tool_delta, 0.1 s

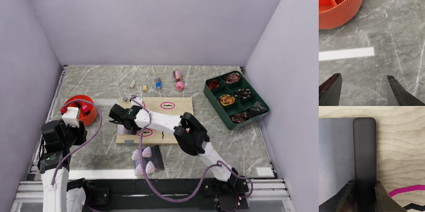R -97 929 470, 3 81 59, 100 1 -6, 20. L -313 800 369, 7 54 84, 100 0 -8, 42. Camera 972, 3 85 53, 100 -3 0

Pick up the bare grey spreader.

R504507506496503501480 L500500500500500500501
